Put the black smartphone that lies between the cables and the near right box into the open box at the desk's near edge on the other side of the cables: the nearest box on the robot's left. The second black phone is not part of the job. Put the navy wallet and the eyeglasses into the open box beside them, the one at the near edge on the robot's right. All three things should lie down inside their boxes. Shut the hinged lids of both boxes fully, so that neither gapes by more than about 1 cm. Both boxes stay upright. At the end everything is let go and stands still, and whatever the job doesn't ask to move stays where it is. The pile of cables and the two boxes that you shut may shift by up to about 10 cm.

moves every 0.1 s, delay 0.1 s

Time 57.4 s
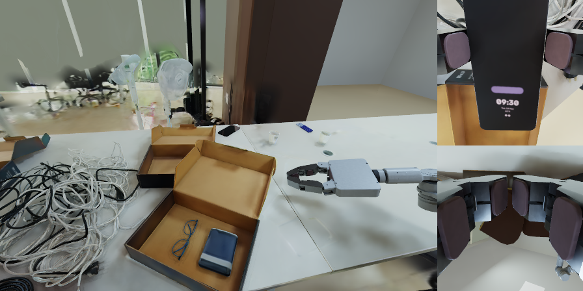C532 R576629394408530524476506403020e677577289 L325603330502600501576499435064e317540265 E500532

L452507461
L452506461
L452511461500501500490
L453515462
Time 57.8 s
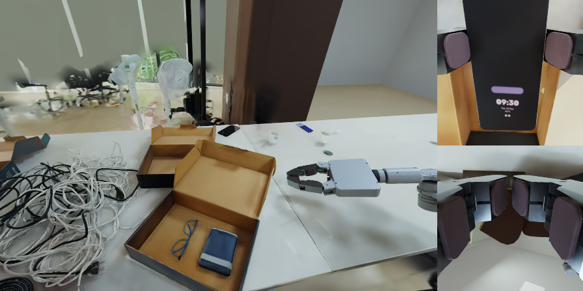C532 R576629394408530524476506403020e677577289 L304606312500600500574500433064e312549253 E500532

L466528472
L478540482500500500490
L488547490
L497550496
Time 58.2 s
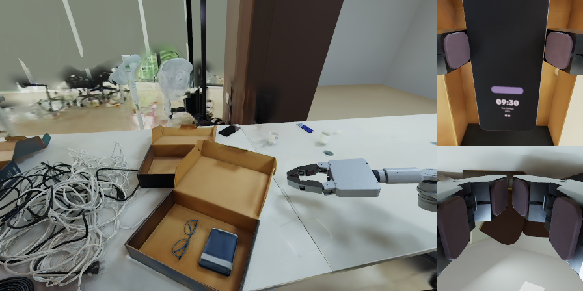C532 R576629394408530524477506403020e677577289 L291619301500600501574501433065e309560242 E500532

L500546497
L500541497
L500532497
L500525498
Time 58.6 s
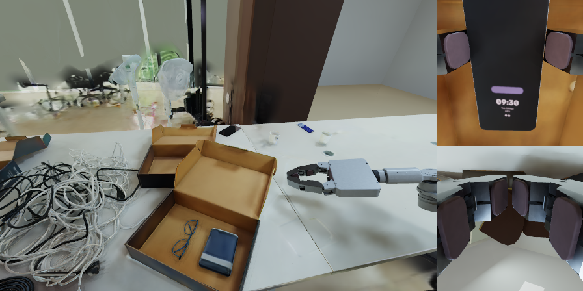C532 R576629394408530524476506403020e677577289 L290637301500600501574500432065e309569234 E500532

L500521499
L500518498
L500515499
L500513500
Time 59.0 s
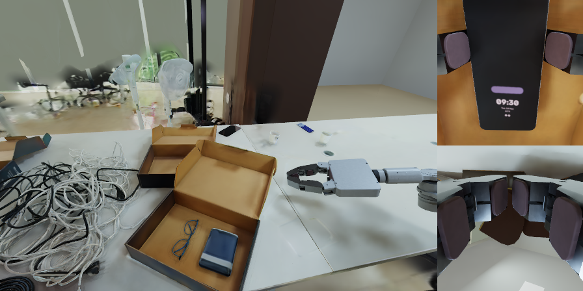C532 R576629394408530524476506403020e677577289 L290646301500600501574500432065e309571231 E500532

L500505499499500500540
L500498499499500500540
L500497501500500500540
L500499501501500500510
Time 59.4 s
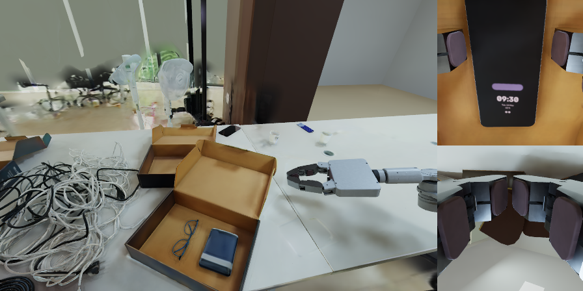C532 R576629394408530524476506403020e677577289 L290648301500600500574500432092e309571230 E500532

L500500500501500500513
L500500500500500500505
hold
hold
